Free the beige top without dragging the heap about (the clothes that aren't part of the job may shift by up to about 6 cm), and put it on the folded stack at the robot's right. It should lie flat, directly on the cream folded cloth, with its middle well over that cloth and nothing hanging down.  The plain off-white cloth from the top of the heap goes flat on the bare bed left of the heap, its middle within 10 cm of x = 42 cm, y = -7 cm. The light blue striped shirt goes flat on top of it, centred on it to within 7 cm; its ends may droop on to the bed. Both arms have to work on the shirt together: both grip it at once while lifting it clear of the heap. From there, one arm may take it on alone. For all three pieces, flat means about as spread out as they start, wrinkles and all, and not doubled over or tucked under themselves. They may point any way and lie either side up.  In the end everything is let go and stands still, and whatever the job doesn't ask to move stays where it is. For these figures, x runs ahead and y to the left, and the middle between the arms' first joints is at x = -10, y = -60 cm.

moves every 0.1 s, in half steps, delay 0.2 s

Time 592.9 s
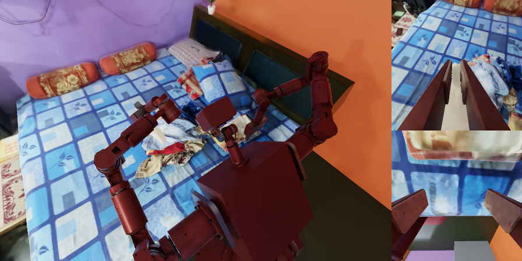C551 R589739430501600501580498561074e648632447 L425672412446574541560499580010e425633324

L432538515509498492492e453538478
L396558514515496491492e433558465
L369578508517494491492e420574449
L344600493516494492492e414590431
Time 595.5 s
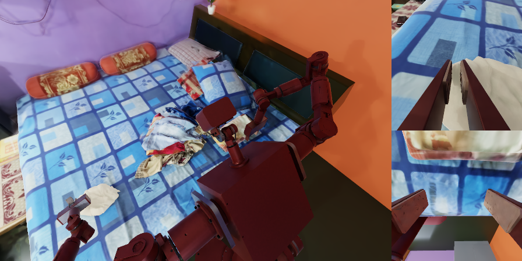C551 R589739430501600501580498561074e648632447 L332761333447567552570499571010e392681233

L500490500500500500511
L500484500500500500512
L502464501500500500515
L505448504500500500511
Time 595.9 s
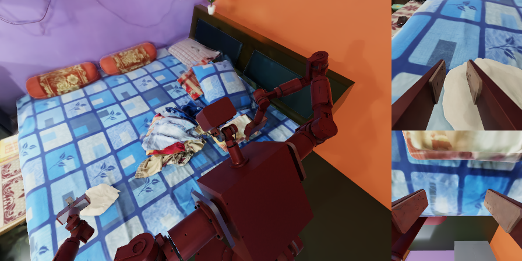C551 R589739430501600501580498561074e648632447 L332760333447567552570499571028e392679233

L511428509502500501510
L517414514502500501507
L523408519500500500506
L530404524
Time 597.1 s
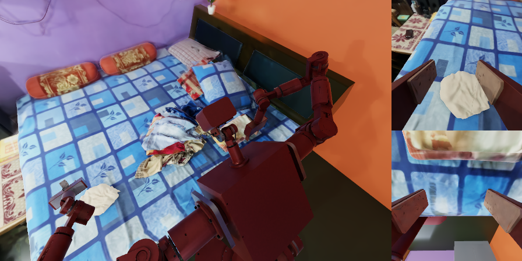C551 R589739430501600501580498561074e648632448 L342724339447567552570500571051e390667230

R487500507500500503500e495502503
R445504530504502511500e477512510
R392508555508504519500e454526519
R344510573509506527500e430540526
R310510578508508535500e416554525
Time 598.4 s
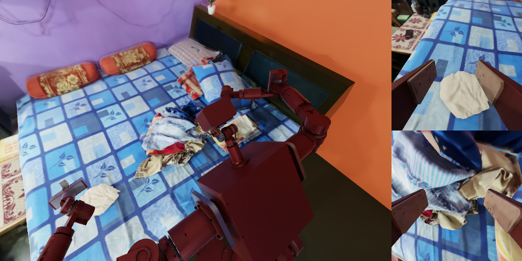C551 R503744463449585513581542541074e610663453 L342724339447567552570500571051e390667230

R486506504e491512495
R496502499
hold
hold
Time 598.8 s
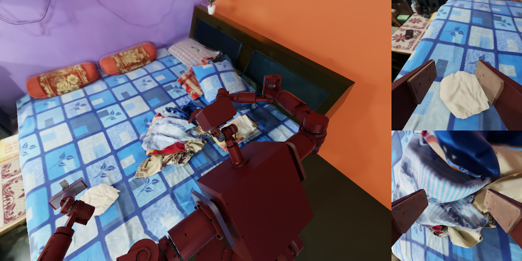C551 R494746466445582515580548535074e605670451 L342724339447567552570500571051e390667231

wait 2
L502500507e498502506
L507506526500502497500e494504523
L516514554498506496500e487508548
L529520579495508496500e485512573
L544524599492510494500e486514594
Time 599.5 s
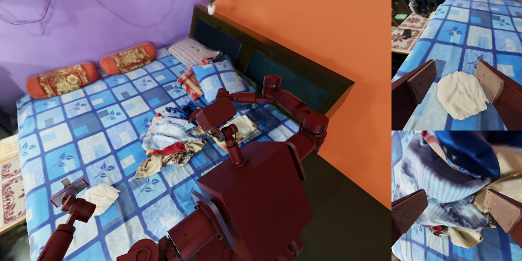C551 R494746466445582515580548535074e604670451 L343725344449568553571499570051e389668235

L558526616492514491500e490516612
L574526628492516491500e498514624
L590524634491516493500e509510633
L609522639491518493500e520508641
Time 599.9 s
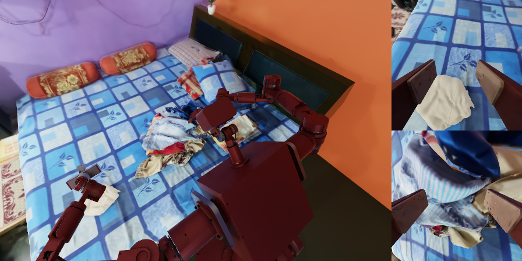C551 R494746466445582515580548535074e604670451 L353730365457573553577499564051e387671255

L623518634489520491500e534506640
L635514626488520493500e547502637
L644510615489520494500e556498629
L642506601489520494500e561496616
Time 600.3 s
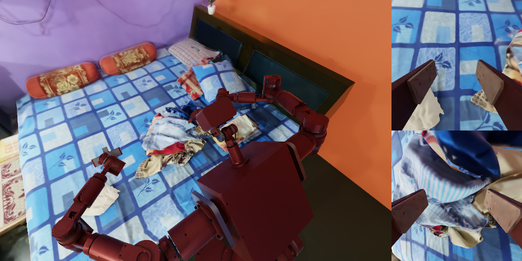C551 R494746466445582515580548535074e604670451 L377735393468580552585499553051e392672284

L633502581489518494500e564494600
L622500565491516495500e560494581
L605500551493512497500e554494566
L581500534496510499500e542496547
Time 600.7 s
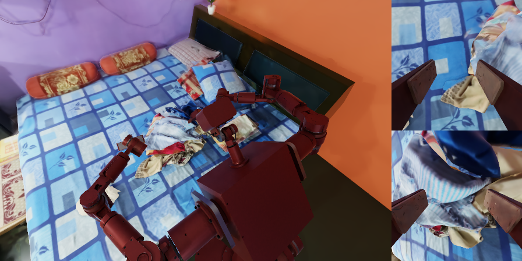C551 R494746466445582515580548535074e604670451 L405737412479585549591500541051e404672307

L547498517498506499500e524498524
L515500507e510498510
hold
hold
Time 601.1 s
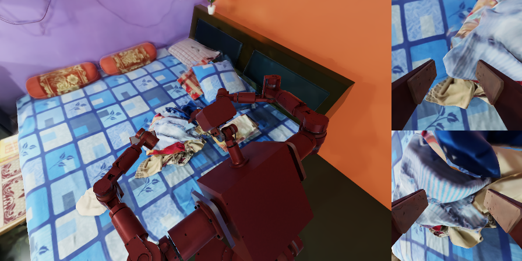C551 R494746466445582515580548535074e604670451 L420736419483586547593499536051e412671316

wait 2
L500520510e512514507
L494560523e533544516
L495572522e537552514
L501540508e521528509
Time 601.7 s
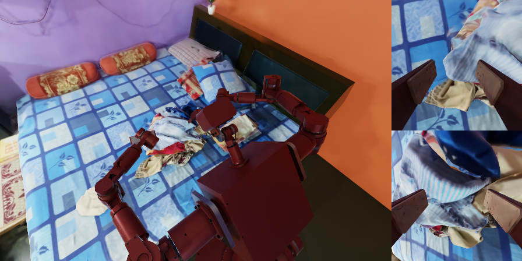C551 R494746466445582515580548535074e604670451 L419739421482586547593499536051e413672316

L503510502
hold
hold
hold
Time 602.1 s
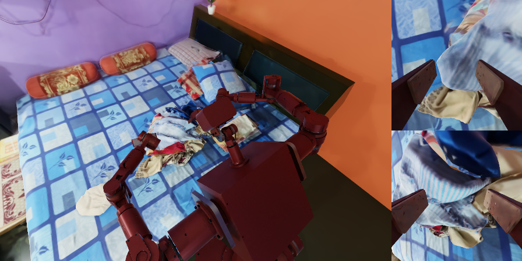C551 R494746466445582515580548535074e604670451 L419747422483587547593499536051e418678318

L500502500
L500504500
L500504500
hold
L500504500
L500506500
L500506500
L500504500
L500504500
L500506500
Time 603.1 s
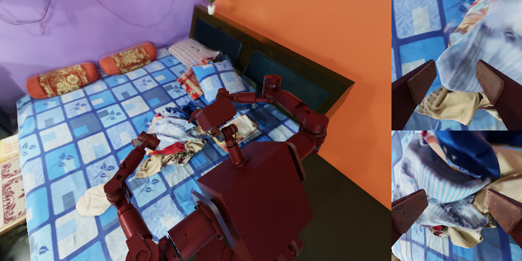C551 R494746466445582515580548535074e604670451 L419748423483586547593499536051e418679318

L500506500
L500506500
L500500500
L500500500
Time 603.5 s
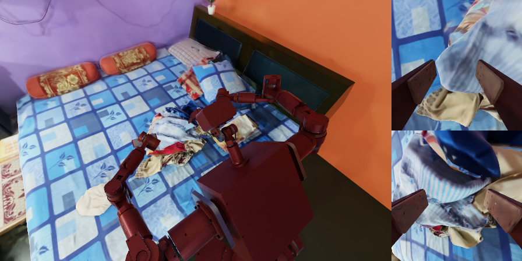C551 R494746466445582515580548535074e604670451 L418749423483586548593499536051e418679318

hold
hold
L500504500500500500488
L500506500500500500488
L500506500500500500495
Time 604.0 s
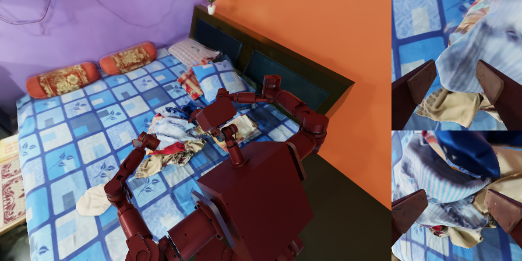C551 R494746466445582515580548535074e604670451 L419749423483586548593499536048e418679318

L498506499500500500478
L498506499500500500479
L497506498499500502492
L500506497499500502475
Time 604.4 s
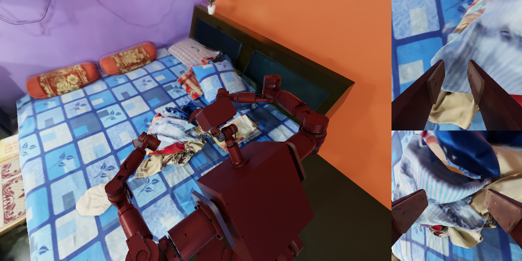C551 R494746466445582515580548535074e604670451 L419749424483586548593498536027e418680318

L500506497500500500475
L501506498498500499490
L500504500498500499491
L501502498500500500491
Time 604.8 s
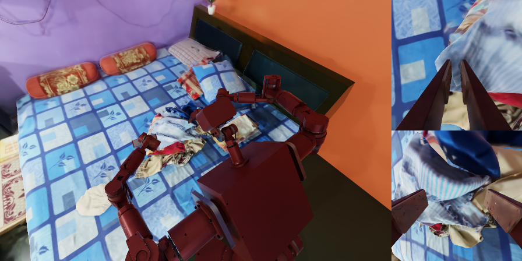C551 R494746466445582515580548535074e604670451 L418750423482586548593499536011e418680318

hold
L501500498
L500496500
hold
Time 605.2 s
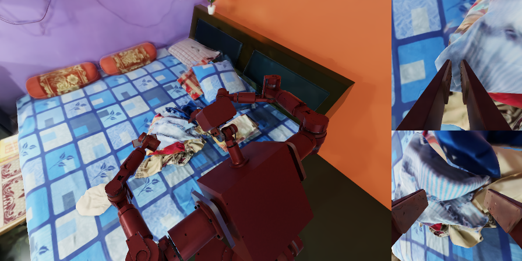C551 R494746466445582515580548535074e604670451 L418750423482586548593499536010e418680318

hold
hold
hold
R499506504e500504500
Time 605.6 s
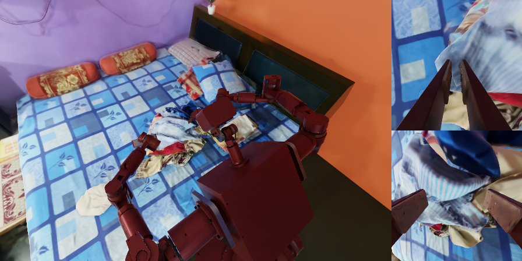C551 R494746466445582515580548535074e604671451 L418750423482586548593499536010e418680318

R496526515499496502500e494516495
R493550525e485528490
R493560531498498499500e480532487
R498556529e480532487
R498536519499498502500e489520491
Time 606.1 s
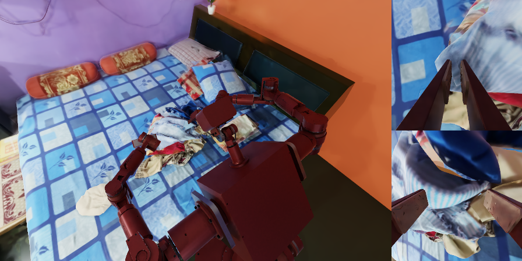C551 R494754470444582513580548537074e603674449 L418750423482586548593499536010e418680318

R499516507e497508498
hold
hold
hold
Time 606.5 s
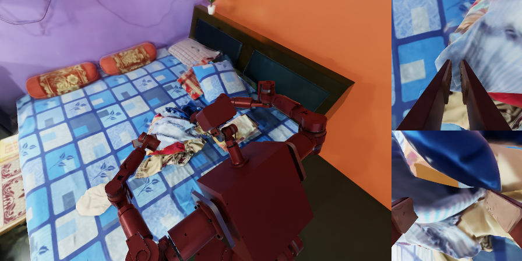C551 R493760474444582512579549538074e600678448 L418750423482586548593499536010e418680318

hold
hold
hold
R500502500501502498489
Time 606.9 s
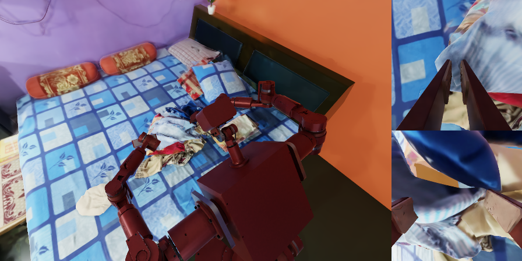C551 R493760474444582512579549538074e600678448 L418750423482586548593499536010e418680318

R500504500501502498489
R500504500
hold
R500504500
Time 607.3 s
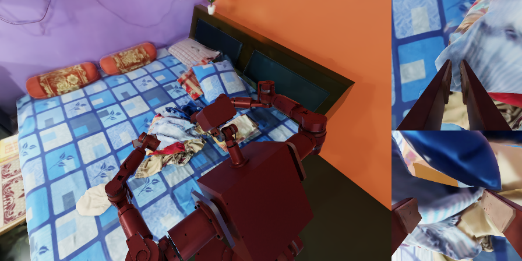C551 R493760474444582513579548537066e600678448 L418750423482586548593499536010e418680318

R500504500
R500504500
R500506500
R500506500
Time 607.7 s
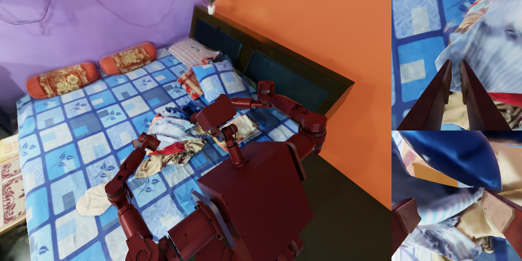C551 R493761474444582513579548537065e600678447 L418750423482586548593499536010e418680318

R500506500
R500504500
R501506498
R500500500
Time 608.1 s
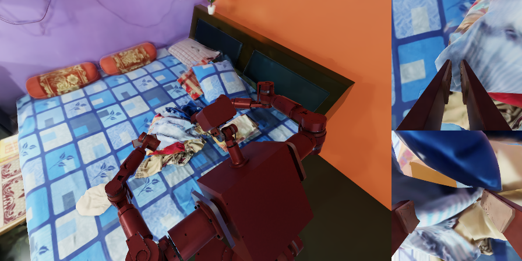C551 R493762474444582513579548537065e600679447 L418750423482586548593499536010e418680318

R500500500
hold
hold
R500504500500500500480
R500506500500500500480
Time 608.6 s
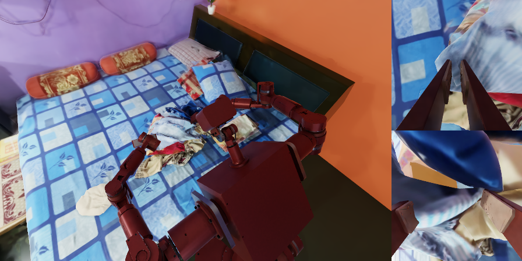C551 R493762474444582513579548537065e599679447 L418750423482586548593499536010e418680318

R500506500500500500493
hold
R500504500500500500476
R501504498500500500476
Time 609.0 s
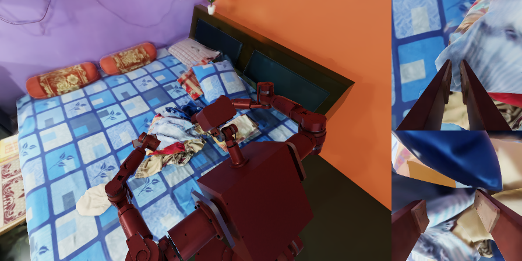C551 R493763474444582513579548538047e599680447 L418750423482586548593499536010e418680318

R500504500500500500492
hold
R500504500500500500476
R501506498500500500476
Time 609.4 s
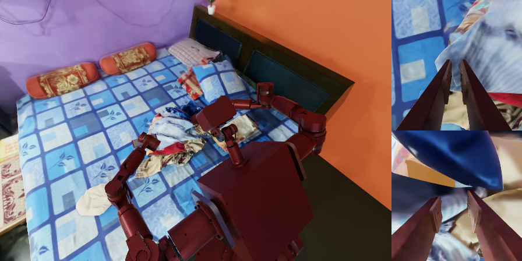C551 R493764474444582513579548538025e599680447 L418750423482586548593499536010e418680318

R501504498500500500492
R500500500500500500492
R500500500500500500492
hold
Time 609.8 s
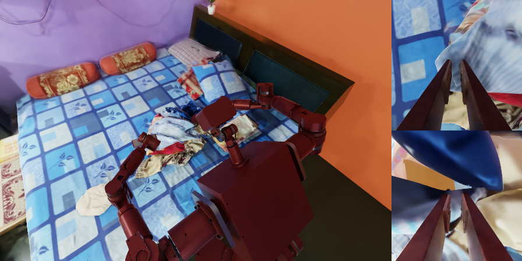C551 R493765474444582513579548538009e599681447 L418750423482586548593499536010e418680318

hold
R500496500
R500492500
hold
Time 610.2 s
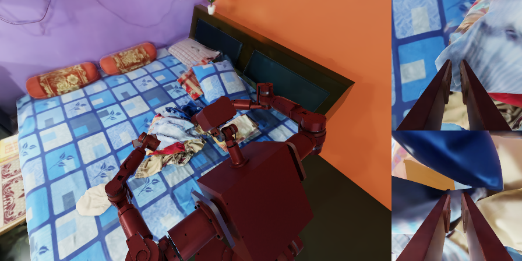C551 R493765474444582513579548538009e599681447 L418750423482586548593499536010e418680318

hold
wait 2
R500494500 L501492498499500502491
R498488499500500497492 L500482497499500504491
R498476496501500496492 L501466498497500510491
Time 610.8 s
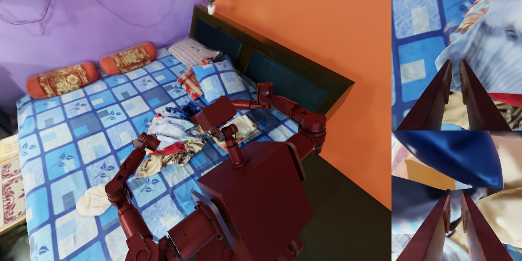C551 R493764473444582513579548538009e599680447 L418750423482586547593499536010e418680318

R498464496502502494492 L504452498496500515491
R497452495503500493492 L505436497496500517491
R495446493503500493492 L504428495495502519491
R492442488503500493492 L501418493494502521491
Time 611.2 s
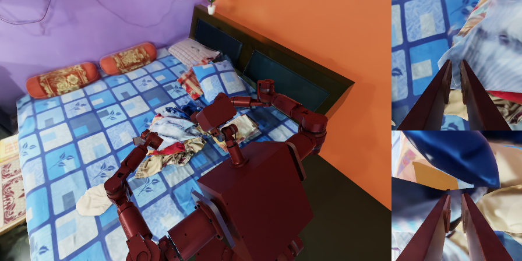C551 R493758473448584514581545537009e598675448 L419742422475586545593508537010e419675320

R490438484503500493492 L500410487494500521491
R485434478 L497402482495500519491
R481432472501498496492 L493394477495502519491
R478434470502498494492 L491392473495502519491
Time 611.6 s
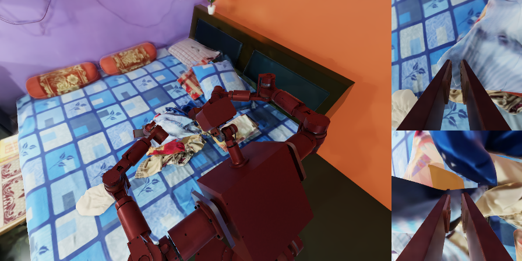C551 R491745469452586515584540538009e595665449 L419725419463583541591523536010e419665323

R475434464 L491392470496500517491
R480456471 L490428474498500512491
R488480480 L491466483499500507491
R489488481 L490476484
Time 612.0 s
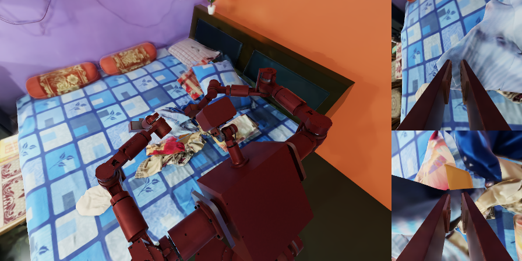C551 R486732462454587515584538538009e591657448 L417704413453579538587535534010e418654323

R488488483 L491476485499500504491
R488490483500502503492 L492478484498500506491
R489488481 L492476484
R490490484 L491476485499502504491
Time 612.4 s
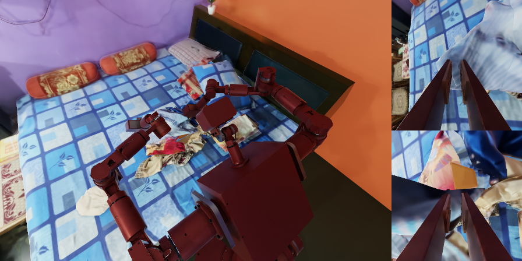C551 R484729458454587516584538538009e589655447 L416699409450578537586539534010e416650321

R487492482 L489482481
R486494476499500502492 L488488480499500504491
R486496476499500504492 L486488479
R485498478 L489488478500500503491
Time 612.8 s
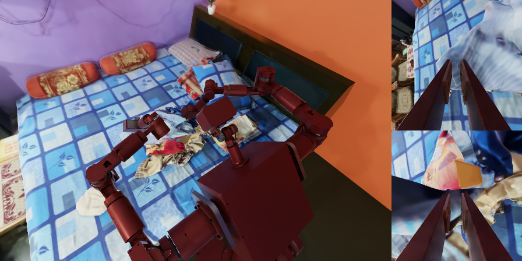C551 R482727454453587516584539538009e587654446 L414695405448577537585542533010e414648319

R485496478500500503492 L487488477499502504491
R486496476 L486488479
R486496476499500504492 L486486479
R488498480 L488488483500500503491
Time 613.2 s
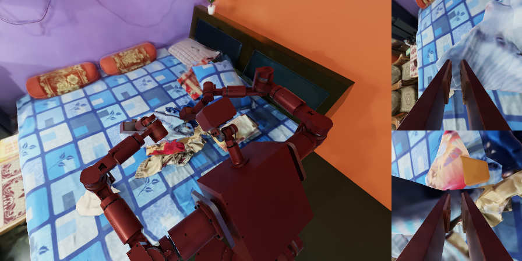C551 R479727449451586515583541537009e585654445 L412694401446576537584544533010e411647316

R488498480 L488490483
R486498479500500503492 L488492480499500504491
R485498478 L487492477
R486500476498500503492 L489490478500500503491
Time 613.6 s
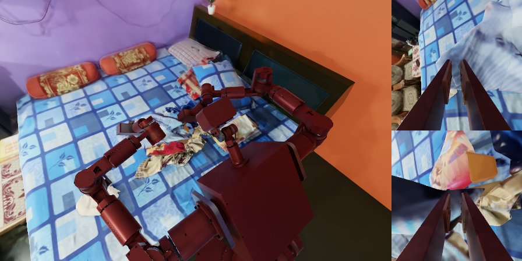C551 R476726444449585515582543537009e583654444 L409691396445575536583546532010e408647313

R484500475 L486490479499500504491
R485498478499500504492 L486490479
R484498475 L486490479499502502491
R486498476500500503492 L486490479500502503491
